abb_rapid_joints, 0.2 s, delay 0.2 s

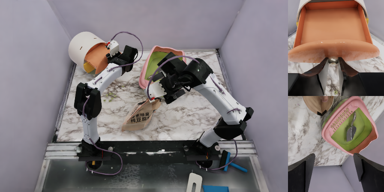R joints 51 89 116 -91 2 -74, 225 -98 326, 29 31 -90, 77 49 41, 80. L joints -28 113 98 -32 -67 -44, 482 218 219, 67 70 -27, 72 -70 -2, 22. Camera -175 10 951, 49 1 -87, -1 -100 -2
T_ROB_R: MoveAbsJ [50.5,89.0,116.3,-91.1,2.0,-73.9], vmax, fine, tool0;
T_ROB_R: g_MoveTo 79.6;
T_ROB_L: MoveAbsJ [-28.1,112.7,97.6,-32.3,-66.9,-44.2], vmax, fine, tool0;
T_ROB_L: g_MoveTo 21.5;

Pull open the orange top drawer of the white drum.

T_ROB_R: g_MoveTo 80.1;
T_ROB_L: MoveAbsJ [-28.1,113.0,97.7,-32.6,-67.5,-44.3], vmax, fine, tool0;
T_ROB_L: g_MoveTo 40.3;
